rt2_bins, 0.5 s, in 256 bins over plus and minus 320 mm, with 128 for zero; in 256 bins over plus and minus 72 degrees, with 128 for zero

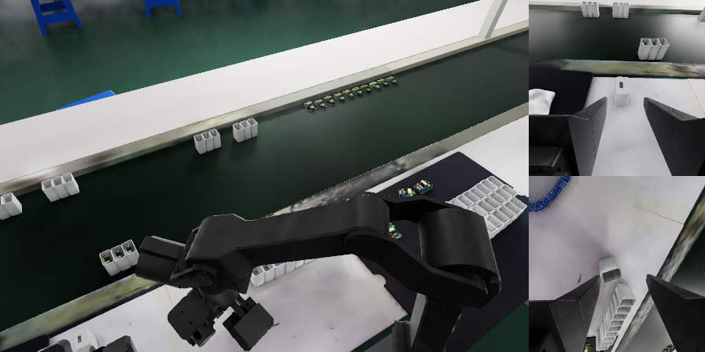R 250 19 102, 23 -7 -97, 94 28 20, 55. L 280 268 83, 80 1 -60, 2 -100 1, 42. Camera -14 82 689, 61 -33 -72, -48 -88 0

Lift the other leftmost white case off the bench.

0 126 124 120 104 141 144 92 128 128 128 128 128 128 127
